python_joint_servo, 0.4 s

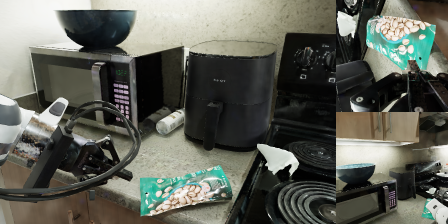R joints 110 63 -64 -171 3 188 15, 388 -44 73, 52 -66 -54, -34 42 -84, 0. Camera -22 -333 402, 85 40 -35, 42 -91 0
arm.servo_j([1.925, 1.103, -1.118, -2.979, 0.058, 3.277, 0.262])
arm.gripper.move(0.000)

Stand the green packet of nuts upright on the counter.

arm.servo_j([2.179, 1.158, -0.946, -2.975, 0.159, 3.008, 0.491])
arm.gripper.move(0.015)
